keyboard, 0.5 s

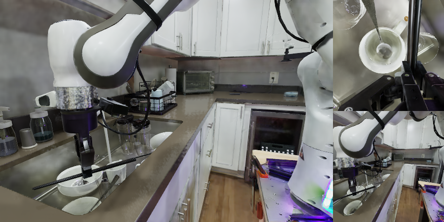R -204 248 391, 1 100 0, 55 -1 -83, 12. Camera 278, 0 23 97, 100 0 0

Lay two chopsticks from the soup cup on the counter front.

> d59 r18 s33 q17 x12
